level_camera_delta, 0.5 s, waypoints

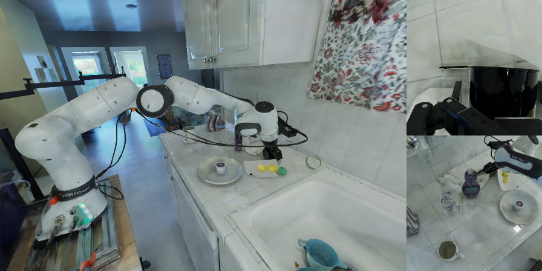R 335 454 774, 31 86 41, 28 33 -90, 88. Camera 486, -3 38 92, 100 7 0

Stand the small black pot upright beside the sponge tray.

R507502500500500499460
